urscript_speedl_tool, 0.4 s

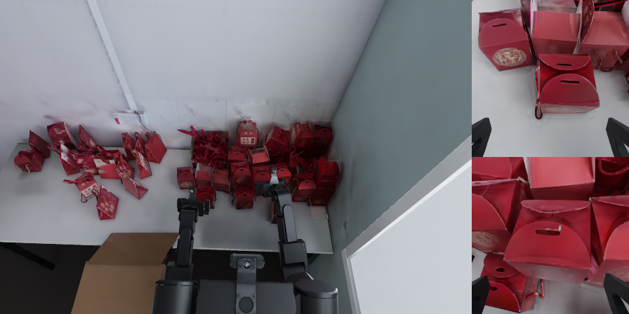R 173 1181 675, -27 62 73, 96 13 25, 99. L -164 1218 593, 5 65 76, 100 0 -7, 99. Camera 1385, 2 82 57, 100 -2 0

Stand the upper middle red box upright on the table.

speedl(in_tool([0.001, -0.021, 0.044, -0.01, 0.00, -0.01]), a=5) # right
rq_move(2) # right
speedl(in_tool([0.000, 0.000, 0.000, 0.00, 0.00, 0.00]), a=5) # left
rq_move(0) # left
